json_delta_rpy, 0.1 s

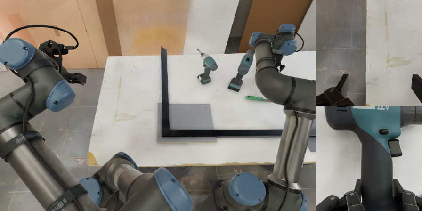R 708 -711 78, -17 -6 -98, -71 -68 16, 46. L 374 362 433, 48 2 -88, -2 -100 -3, 88. Camera -142 26 997, 57 -1 -82, -3 -100 -2

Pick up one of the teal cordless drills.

{"right": {"position": {"x": 0.5, "y": -0.4, "z": 6.0}, "rotation": {"roll": -1.5, "pitch": -1.4, "yaw": 0.4}, "grip": 0.08}}
